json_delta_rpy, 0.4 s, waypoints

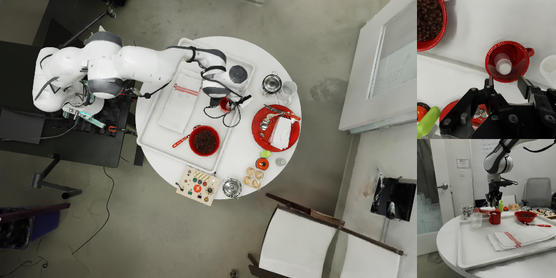R 736 92 136, 3 -4 -100, -5 100 -4, 43. Camera 675 -247 1351, -2 11 -99, 99 15 0

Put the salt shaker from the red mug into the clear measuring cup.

{"arm": {"position": {"x": -5.9, "y": 10.3, "z": 2.0}, "rotation": {"roll": 2.2, "pitch": 1.6, "yaw": 1.0}}}
